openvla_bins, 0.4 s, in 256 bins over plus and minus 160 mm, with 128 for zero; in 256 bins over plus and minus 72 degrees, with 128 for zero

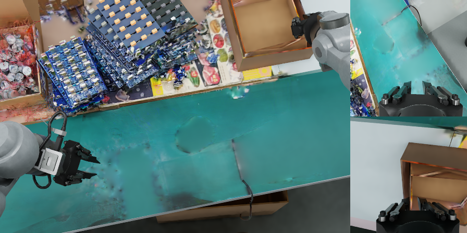R 329 -261 1256, 0 -37 93, -95 28 11, 21. L -180 116 1070, 40 20 89, -27 96 -10, 26. Camera 1202, 0 -33 -94

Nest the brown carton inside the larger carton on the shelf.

129 133 83 128 128 128 142 128 128 128 128 128 128 74
